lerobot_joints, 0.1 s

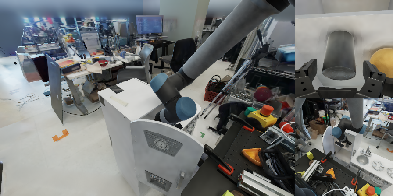R joints -179 -37 94 -4 94 5, 619 123 295, 60 -6 -79, 10 99 0, 64. Camera 311 462 783, 59 -57 -57, -70 -72 0
{"j1.pos": -179.4, "j2.pos": -37.2, "j3.pos": 94.5, "j4.pos": -4.4, "j5.pos": 93.9, "j6.pos": 5.2, "grip.pos": 75}

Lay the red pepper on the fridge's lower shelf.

{"j1.pos": -179.2, "j2.pos": -39.1, "j3.pos": 96.5, "j4.pos": -4.6, "j5.pos": 94.0, "j6.pos": 5.4, "grip.pos": 76}
